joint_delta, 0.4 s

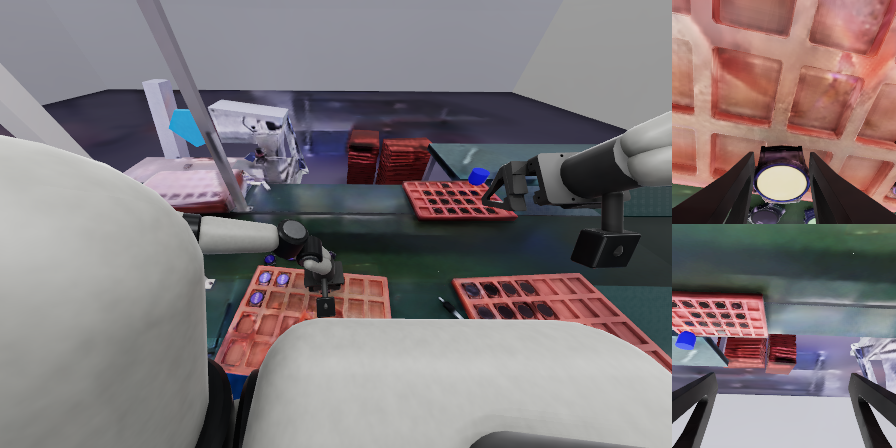R joints 59 92 127 -127 33 -67 -99, 321 -243 403, 57 0 -82, -4 100 -2, 89. L joints -58 54 -89 -119 -48 -15 -61, 321 91 67, 0 1 -100, -11 99 0, 37. Torso joints 618. Base. Camera 65 60 598, 70 0 -71, 0 -100 1

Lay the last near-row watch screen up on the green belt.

R500500500500500500500501 L519408565590555501460495 B500500500
